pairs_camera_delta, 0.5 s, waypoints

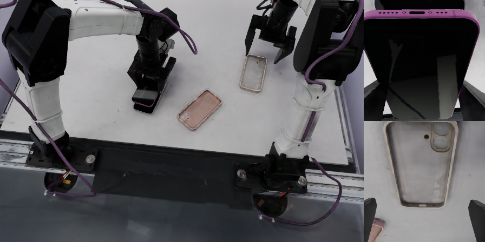R 269 -221 779, -2 36 93, 95 30 -9, 94. L -105 -114 761, -1 42 91, 94 31 -13, 72. Camera 699, 0 -41 -91

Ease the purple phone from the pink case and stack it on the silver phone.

R: position x=+1 y=+16 z=+5 rotation rx=-4.5 ry=+0.6 rz=-1.3 grip=+1 | L: position x=+0 y=+0 z=+0 rotation rx=-0.6 ry=+0.0 rz=+0.5 grip=-41
